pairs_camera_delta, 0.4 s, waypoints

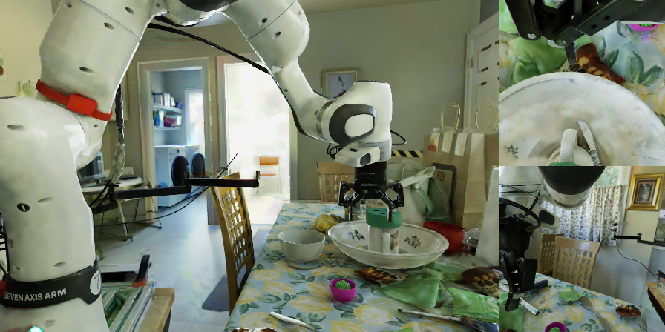R 306 139 787, 12 94 33, -96 3 26, 83. Camera 375, -3 -100 -9

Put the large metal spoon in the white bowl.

position x=-102 y=+16 z=-91 rotation rx=-7.7 ry=-28.4 rz=-1.7
